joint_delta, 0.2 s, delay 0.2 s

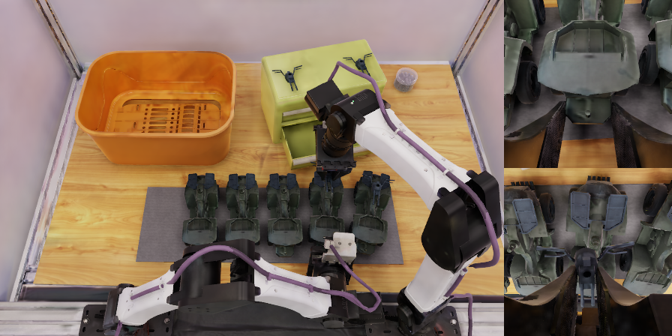R joints 31 98 89 -67 6 32, 289 -134 156, 25 2 -97, -3 -100 -3, 17. L joints -90 132 88 -33 -74 -76, 154 -134 40, 96 -5 -28, -6 -100 -1, 42. Camera -183 21 969, 51 2 -86, 1 -100 -1

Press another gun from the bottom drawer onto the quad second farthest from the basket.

R510517480504531517483 L500500500500500500486
